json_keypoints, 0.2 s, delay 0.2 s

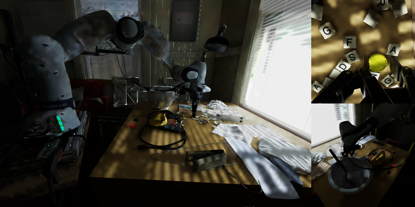R 749 -37 12, 0 0 -100, 68 73 0, 39. Camera 182 -676 324, 38 88 -28, 92 -40 2
{"arm": {"points": [749.3, -36.5, 131.5, 729.3, -58.2, 11.6, 769.2, -15.1, 11.5]}}

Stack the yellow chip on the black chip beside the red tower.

{"arm": {"points": [747.0, -36.5, 139.9, 739.3, -43.7, 19.9, 753.1, -28.7, 19.9]}}
